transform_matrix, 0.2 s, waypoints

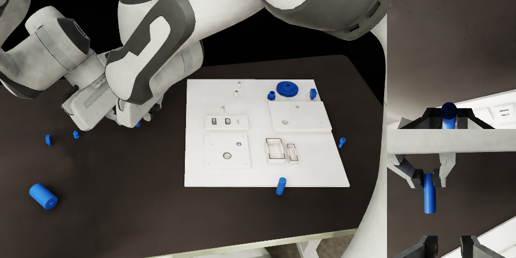R 508 39 122, 1 0 -100, 82 -57 0, 22. L 526 110 94, -35 -53 -77, 84 -55 0, 13. Camera -107 5 716, 68 -7 -73, -10 -99 0
right matrix: 0.572 0.820 0.007 0.508 0.820 -0.572 0.001 0.039 0.005 0.005 -1.000 0.122; gripper: 0.022
left matrix: 0.419 0.836 -0.354 0.526 0.644 -0.548 -0.534 0.110 -0.641 -0.004 -0.768 0.094; gripper: 0.013

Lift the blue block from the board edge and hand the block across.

right matrix: 0.675 0.738 0.002 0.522 0.738 -0.675 0.006 -0.023 0.006 -0.003 -1.000 0.115
left matrix: 0.441 0.817 -0.373 0.517 0.628 -0.577 -0.522 0.155 -0.641 -0.004 -0.767 0.096; gripper: 0.000
